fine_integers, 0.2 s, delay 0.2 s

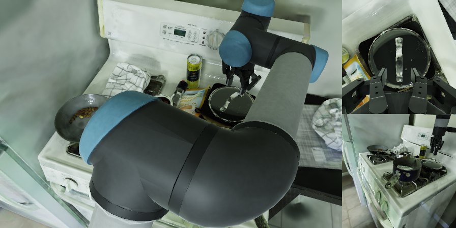R 769 -27 156, 1 -1 -100, -50 -87 0, 44. Camera 147 -2 778, 57 19 -80, 31 -95 0
76931,-2746,15574,30266,-8139,146,4404

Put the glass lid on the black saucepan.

77152,-2930,15074,30321,-8053,-71,4419
